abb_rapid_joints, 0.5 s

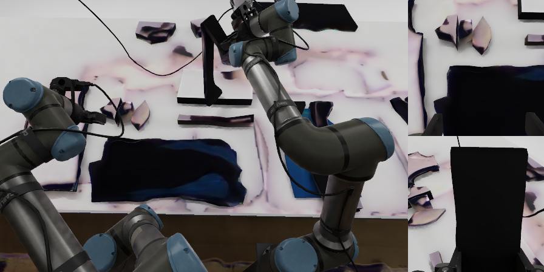R joints -73 -115 -65 -51 118 -31, 770 -89 434, 42 61 -67, 84 -55 2, 58. L joints -47 -55 -111 -86 72 40, 376 366 407, 45 -3 -89, -1 -100 2, 88. Camera -122 -23 1083, 55 1 -83, 2 -100 0
T_ROB_R: MoveAbsJ [-73.2,-115.4,-64.8,-51.2,117.8,-31.4], vmax, fine, tool0;
T_ROB_R: g_MoveTo 58.0;
T_ROB_L: MoveAbsJ [-46.7,-54.8,-110.7,-85.7,72.4,40.3], vmax, fine, tool0;
T_ROB_L: g_MoveTo 87.6;

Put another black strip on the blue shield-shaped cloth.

T_ROB_R: MoveAbsJ [-82.5,-107.3,-76.4,-43.5,110.0,-21.1], vmax, fine, tool0;
T_ROB_R: g_MoveTo 33.9;
